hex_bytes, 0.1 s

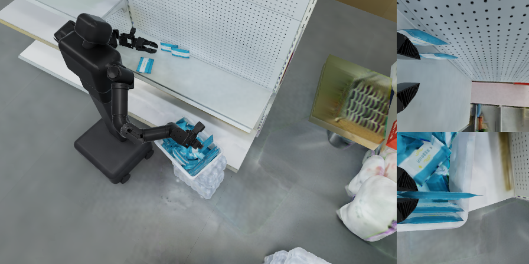R 52 1768 818, 39 90 19, 70 -15 -70, 9. L -268 1636 1520, 96 15 -22, -22 2 -97, 33. Camera 1715, 2 89 46, 100 -2 0

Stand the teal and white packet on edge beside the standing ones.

8AF77B6FB83A81674BFFF83E8CD80D7D5838829A52
